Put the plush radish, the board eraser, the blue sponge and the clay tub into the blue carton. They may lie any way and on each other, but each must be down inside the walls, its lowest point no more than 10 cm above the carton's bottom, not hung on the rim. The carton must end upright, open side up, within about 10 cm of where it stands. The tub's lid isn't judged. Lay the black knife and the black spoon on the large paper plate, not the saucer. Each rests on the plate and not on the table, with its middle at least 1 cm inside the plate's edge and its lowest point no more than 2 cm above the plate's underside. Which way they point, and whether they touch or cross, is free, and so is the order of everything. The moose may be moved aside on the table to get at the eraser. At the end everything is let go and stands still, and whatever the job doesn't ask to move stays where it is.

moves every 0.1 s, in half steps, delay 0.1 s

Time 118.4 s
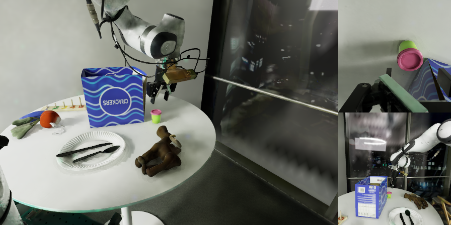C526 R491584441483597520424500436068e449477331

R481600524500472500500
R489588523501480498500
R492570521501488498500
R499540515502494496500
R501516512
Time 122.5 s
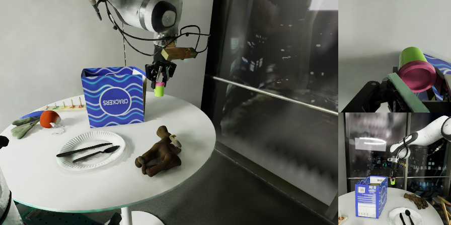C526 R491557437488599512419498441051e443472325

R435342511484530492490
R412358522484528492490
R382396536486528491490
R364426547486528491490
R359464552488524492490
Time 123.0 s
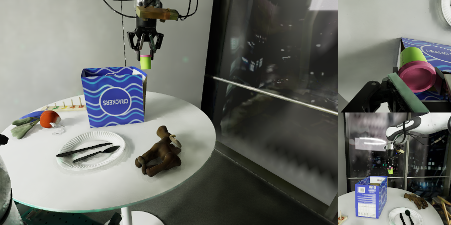C526 R472534440496600505410498457051e437470323

R365488552488522492490
R391506549491516496490
R417516547493512496490
R457510533494508499490
R488502525496506500490
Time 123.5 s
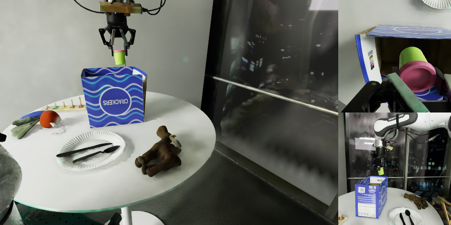C526 R450535446500600502406500466051e433471326

R505492518
R508486515
R507486512
R508486511
R507488512
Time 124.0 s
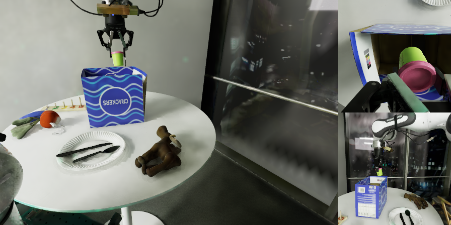C526 R449536447500600500405500468051e434472328

R505488512
R502490510
R499494506
R497496501
hold
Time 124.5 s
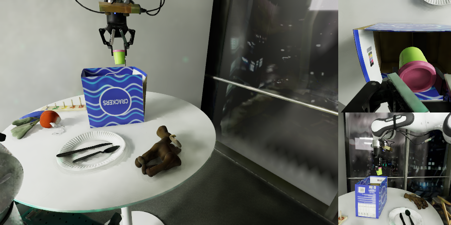C526 R450534449500600500405500469051e434473330

hold
hold
hold
hold
hold
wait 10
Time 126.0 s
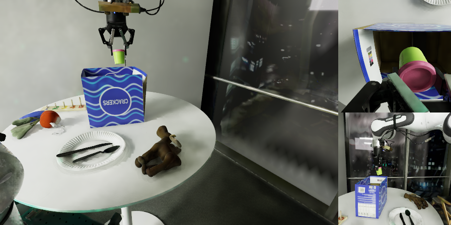C526 R449534448500600500405500468051e434473330

hold
hold
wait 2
R497522512
R494542522
R489580532
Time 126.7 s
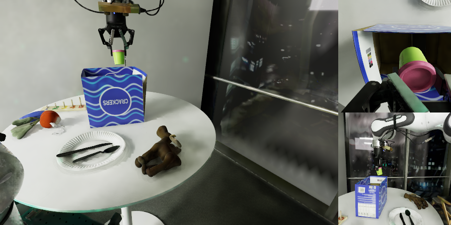C526 R449535448500600499405500468051e434473330

R486612542
R487640545500500500490
R488654543
R489656541498500499490
R487654540
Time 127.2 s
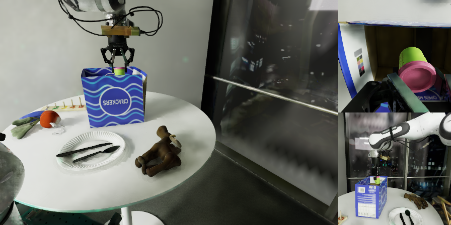C526 R448559452500600498406499467051e436476336

R487648540
R487644540501502498490
R489626537
R491610533
R494586530
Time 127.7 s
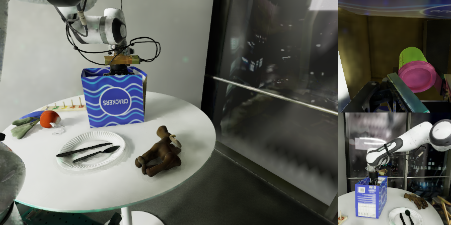C526 R446585456500600496406499466051e438482344

R495568529
R497542525
R497522521
R498510519
R498504517
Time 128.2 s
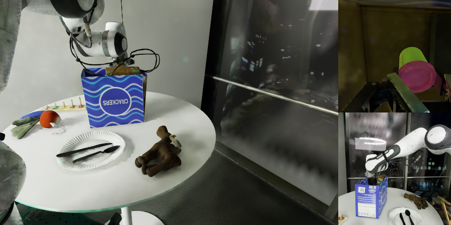C526 R445593458500600496406499466051e439485348

R498504517501504498515
R498504517501504498515
R498504517501504498515
R499504515500502500509
R499506511
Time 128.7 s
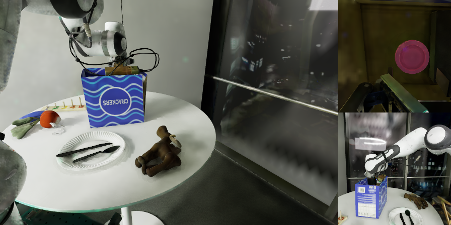C526 R445593459501600497405500468065e439486348

R502508505
R502506501
hold
hold
R499496497
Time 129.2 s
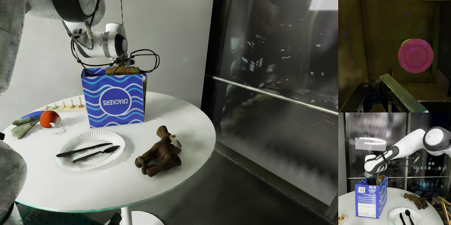C526 R445594460501600497405500468065e439487350

R498496495
R498496495
R499498493
R499498493
R501498494
R500498496
R499496497
R499496497
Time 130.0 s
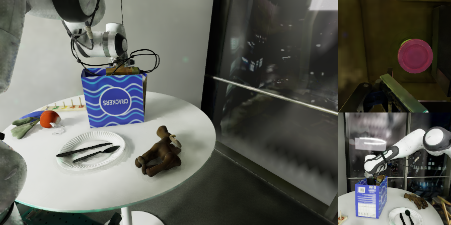C526 R445594460501600496405500468065e439487350

hold
hold
hold
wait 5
R501464498
R501428498
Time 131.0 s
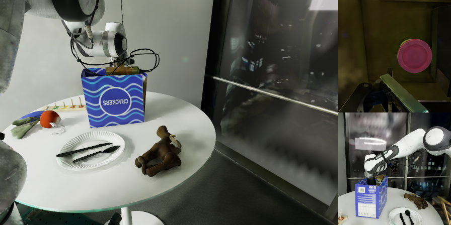C526 R445593460501600496405500468065e439486349

R498376499502504501500
R496338500502508501500
R469324487504524502500
R443328476503542504500
R405354458503558504500
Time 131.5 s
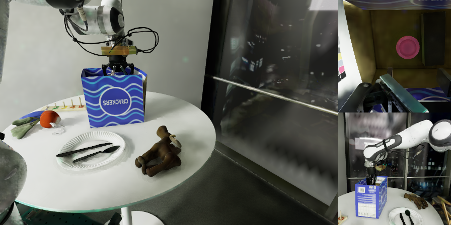C526 R443565458503600497403502477065e435480342

R379376448503570504500
R358410435504578502522
R347434426504586502522
R343472415504592502519
R342500410504594502510
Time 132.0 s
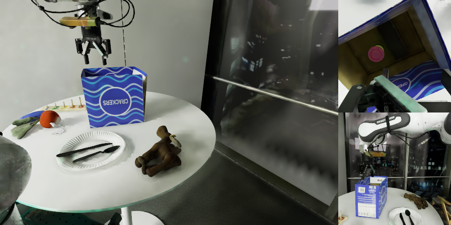C526 R420546449502600498402502520081e428473331

R348538410503594504500
R352566415505594503500
R367600426505592503500
R379622434507588504500
R397638446506578505500
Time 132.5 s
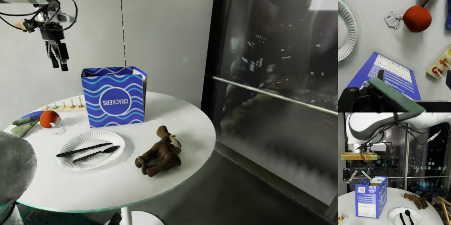C526 R390553433503600497429504570087e421469321

R413644455506570505500
R436628467506554505500
R450610480506542505500
R471572495505526504500
R484540506505516504500
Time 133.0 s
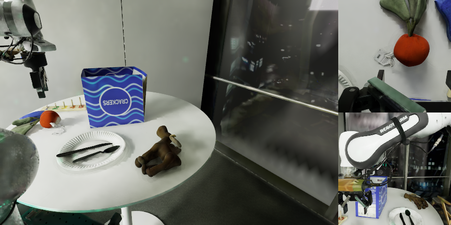C526 R376577423502600498460502592087e418469321

R491518514505508504500
R492508516505506504500
R493508514505504504500
R493508514505504504500
R495510511
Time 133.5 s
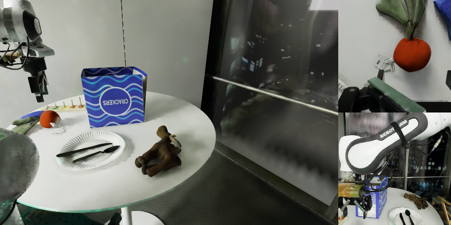C526 R375578424501600499463501593087e418469322

R496508507
R498506504
hold
hold
hold
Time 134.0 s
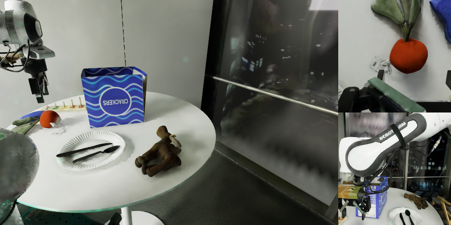C526 R375580425500600500464500593087e418470323

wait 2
R498528499
R497556501500498500500
R497590501500496500500
R499612502498494499500
R501608503499494497500
R503596504
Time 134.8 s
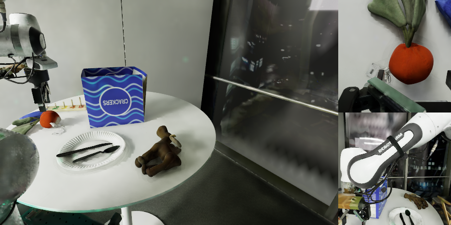C526 R374591424498600500463500593087e419471327

R502574505
R500558504
R500534504
R499516502
R499504502
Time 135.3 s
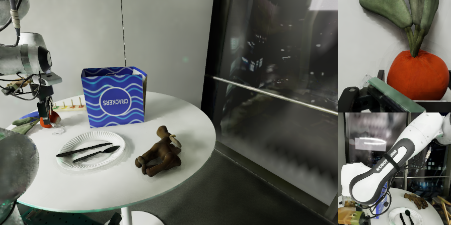C526 R374604425498600499462500592087e419475335

hold
R501500503503498495460
R501500503503498495460
R499500502502498496460
R500498500501498498460
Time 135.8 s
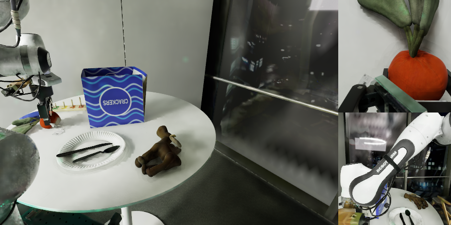C526 R374605425500600500461500592074e419475335

R502498501501500498460
R502498501500500500460
R502498501500500500460
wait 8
R500470500
R500438500
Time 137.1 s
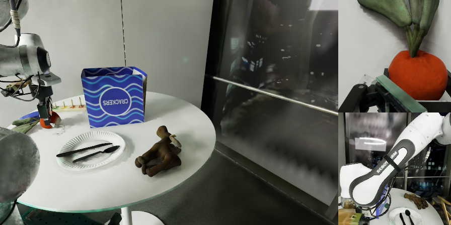C526 R374604425500600500461500592074e419474333

R501388498500494500490
R502348492497490501490
R505320489496474500490
R511308487496462500490
R522310491496448500490
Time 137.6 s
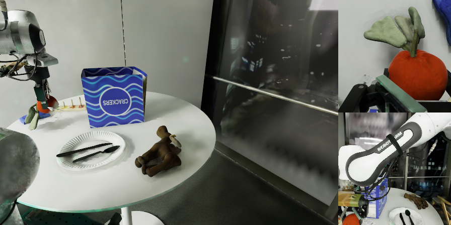C526 R375579427501600502454498589074e419470324

R531318495495440502490
R546328502493432501490
R557336510492426503490
R574348521492420503490
R588356529491418505490
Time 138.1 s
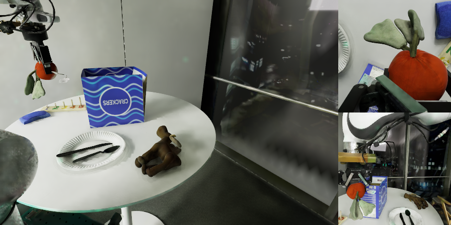C526 R385545429502600503422500563074e420467314

R606374538491416505490
R619388544491414505490
R630414552491416505490
R639434561491416505490
R649460568492422503490
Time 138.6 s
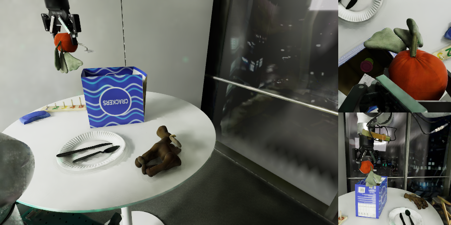C526 R407524435501600503402501521074e423467316

R656478573492424503490
R654498573493434501490
R648512570493440501490
R622520560495454502490
R600524551495464502490
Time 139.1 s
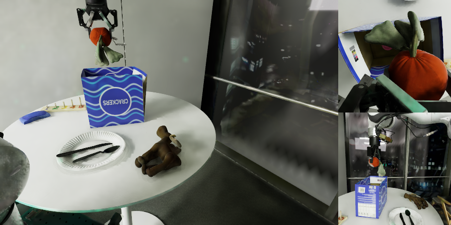C526 R436520446501600502402501481074e430471327

R559516535495476502490
R528508520495484502490
R508500511496488500490
R502498505496492500490
R499498502496492500490
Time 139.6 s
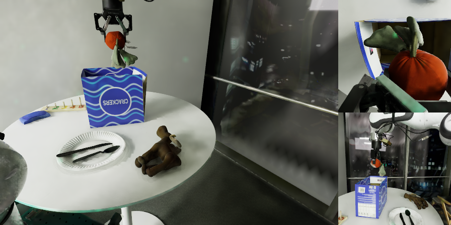C526 R446523451500600501404500471074e434475334

R499500502496494500490
R500504504
R502504505
R503504504
hold
